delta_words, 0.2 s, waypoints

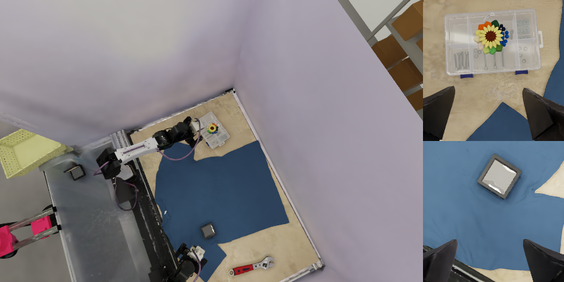R -94 1186 -283, 34 79 50, 83 0 -56, 88. L -85 1171 326, 67 62 41, 51 1 -86, 88. Camera 1313, 0 97 23, 100 0 0

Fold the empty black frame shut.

done
